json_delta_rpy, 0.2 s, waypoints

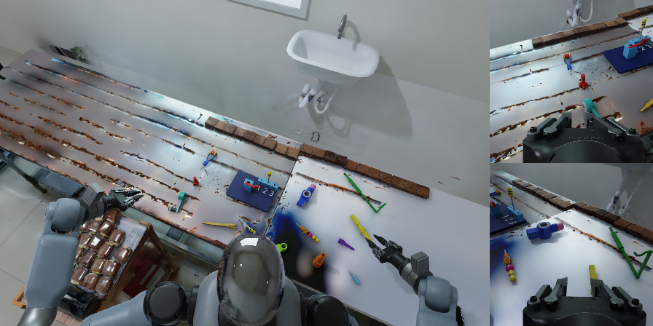R 314 -465 129, 76 34 -56, 42 -91 2, 34. L 391 431 212, 62 -41 -67, -63 -77 -11, 18. Camera -125 12 1229, 56 2 -83, 7 -100 2

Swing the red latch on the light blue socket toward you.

{"right": {"position": {"x": 3.4, "y": -11.6, "z": -17.1}, "rotation": {"roll": 0.5, "pitch": 0.0, "yaw": 0.4}}, "left": {"position": {"x": 34.0, "y": -46.1, "z": 3.5}, "rotation": {"roll": 2.5, "pitch": 1.5, "yaw": -5.9}}}
